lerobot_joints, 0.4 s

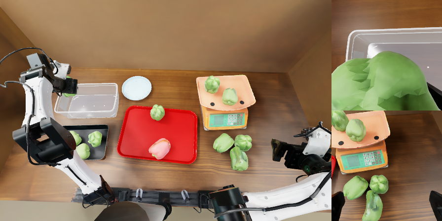R joints -76 65 77 -80 -45 -61, 169 -420 311, 76 -7 -64, -9 -100 -1, 95. L joints 29 116 112 -56 4 27, 456 473 210, 48 16 -86, 7 -99 -15, 73. Camera -4 -12 845, 48 2 -88, 3 -100 0
{"right_j1.pos": -75.7, "right_j2.pos": 64.8, "right_j3.pos": 76.9, "right_j4.pos": -79.8, "right_j5.pos": -45.1, "right_j6.pos": -60.6, "right_grip.pos": 99, "left_j1.pos": 29.0, "left_j2.pos": 116.0, "left_j3.pos": 111.5, "left_j4.pos": -56.0, "left_j5.pos": 4.2, "left_j6.pos": 26.6, "left_grip.pos": 76}

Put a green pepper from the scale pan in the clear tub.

{"right_j1.pos": -75.7, "right_j2.pos": 64.8, "right_j3.pos": 76.9, "right_j4.pos": -79.8, "right_j5.pos": -45.1, "right_j6.pos": -60.6, "right_grip.pos": 100, "left_j1.pos": 30.8, "left_j2.pos": 133.7, "left_j3.pos": 120.8, "left_j4.pos": -62.4, "left_j5.pos": 4.8, "left_j6.pos": 24.6, "left_grip.pos": 70}
